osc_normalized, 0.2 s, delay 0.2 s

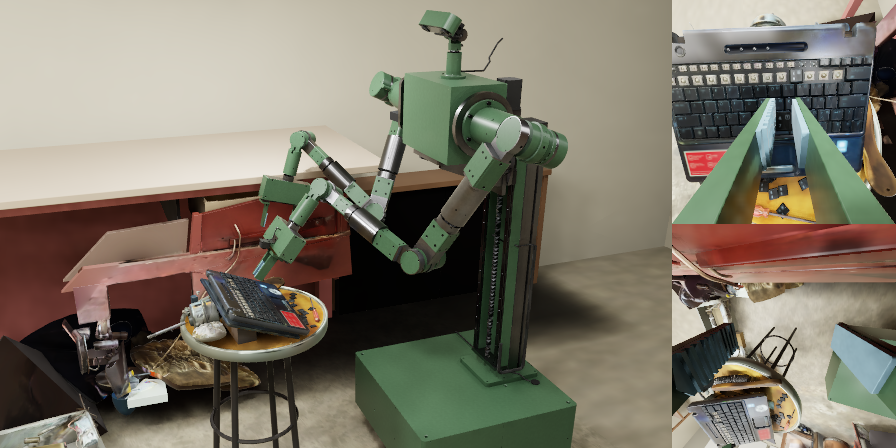R 394 -398 128, 28 1 -96, -96 -3 -28, 86. L 543 -23 133, 61 0 -79, 2 -100 2, 15. Camera 938 1681 909, -32 -88 -34, -94 34 0

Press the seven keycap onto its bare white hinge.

[0.000, 0.000, 0.000, 0.000, 0.000, 0.000, -1.00, 0.095, 0.029, -0.048, 0.004, -0.025, 0.009, 1.00]
